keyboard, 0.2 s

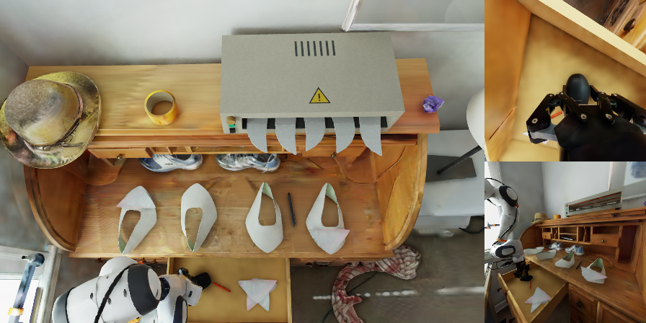R -228 1408 -13, 15 99 2, -41 4 91, 60. Camera 1435, -2 94 34, 100 2 0

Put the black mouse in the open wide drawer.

> d1 x41
